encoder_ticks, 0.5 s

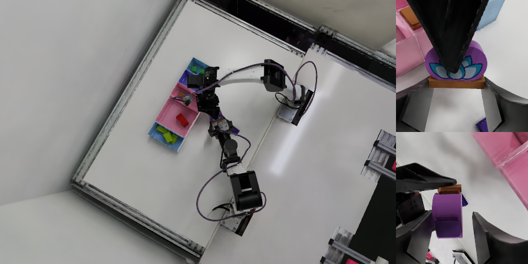R joints 25 129 107 -67 -40 -10, 323 -40 105, -26 59 -77, 47 -61 -63, 53. L joints -51 107 29 65 -8 -9, 292 -22 83, 72 -66 -21, -65 -75 12, 63. Camera 276 203 1336, 6 -10 -99, -88 -48 0
2330,3511,3266,1280,1594,1940,53,1470,3261,2380,2788,1953,1949,63

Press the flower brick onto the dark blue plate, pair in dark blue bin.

2330,3480,3254,1295,1597,1940,52,1470,3261,2380,2787,1953,1949,52
